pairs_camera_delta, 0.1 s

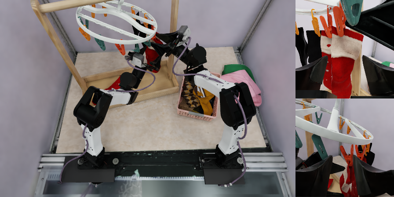R 36 -262 797, -81 -57 -13, 51 -80 32, 50. L 23 -226 872, 45 -89 -7, 84 45 -30, 86. Camera 955, -4 -48 -88

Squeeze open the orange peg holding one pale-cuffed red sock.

R: position x=+1 y=-7 z=+5 rotation rx=-0.3 ry=+3.6 rz=+5.0 grip=+1 | L: position x=+8 y=+3 z=+28 rotation rx=-3.4 ry=-1.6 rz=+2.7 grip=+1
